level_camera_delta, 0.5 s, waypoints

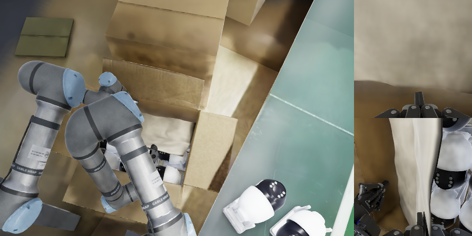R -209 1326 463, -21 78 59, -19 56 -81, 5. L -246 1474 717, 26 97 -1, -94 26 22, 0. Camera 1126, 0 91 41, 100 0 0

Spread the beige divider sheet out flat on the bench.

R498415496500500500496 L427344505500500500499
